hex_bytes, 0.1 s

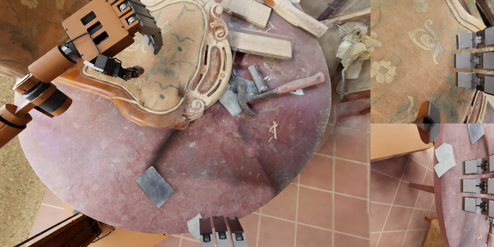R 60 530 -261, -10 99 10, -69 0 -72, 71, tips -133 -45 138, -174 -126 130, -150 -155 128, -126 -181 116. L -133 451 305, 7 100 4, 21 -6 98, 61, tips -132 58 131, -154 125 129, -129 152 129, -104 177 117. Camera 565, 1 98 21, 100 -1 0

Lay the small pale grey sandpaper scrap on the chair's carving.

8007F97FA8097FD7F557680080080080080080080080080080080080080080080080080080081A800800800800800800800800800800800800
